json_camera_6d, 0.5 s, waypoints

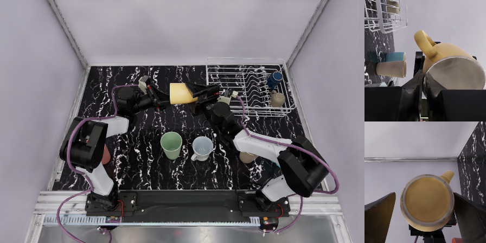R 27 -115 865, -39 -79 48, 2 51 86, 86. L -32 -92 903, 90 -37 22, -1 -53 -85, 5. Camera 952, -1 -50 -86
{"right": {"position": [0.027, -0.115, 0.865], "rotation": [0.922, -0.342, 0.182, 0.019, 0.509, 0.861], "gripper": 0.086}, "left": {"position": [-0.032, -0.092, 0.903], "rotation": [-0.433, -0.761, 0.483, -0.013, -0.530, -0.848], "gripper": 0.005}}

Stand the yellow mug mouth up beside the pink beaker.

{"right": {"position": [0.027, -0.113, 0.864], "rotation": [0.918, -0.352, 0.185, 0.024, 0.514, 0.858], "gripper": 0.088}, "left": {"position": [-0.033, -0.094, 0.899], "rotation": [-0.434, -0.768, 0.471, -0.014, -0.517, -0.856], "gripper": 0.000}}
